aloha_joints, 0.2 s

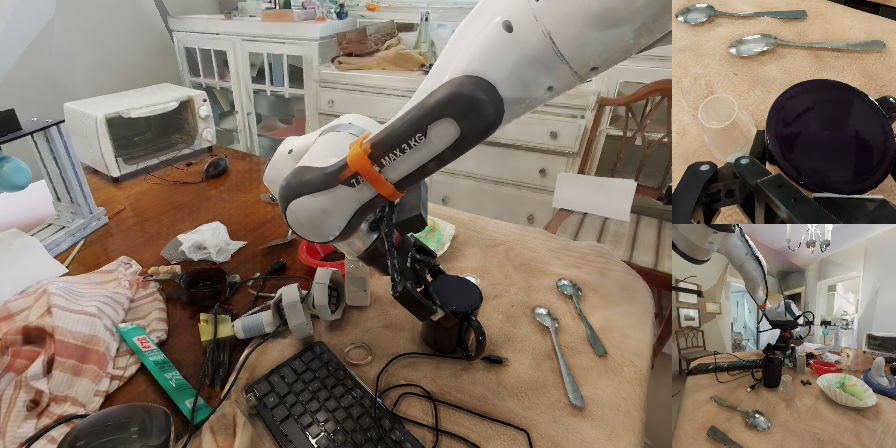R joints 24 49 -20 -83 2 81 -18, 491 28 83, -72 -27 -63, -35 94 0, 83. Camera 378 533 518, 46 -72 -51, -85 -53 -2
[0.416, 0.863, -0.356, -1.443, 0.028, 1.411, -0.308, 0.94]

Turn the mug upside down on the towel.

[0.415, 0.857, -0.353, -1.441, 0.026, 1.392, -0.298, 0.48]
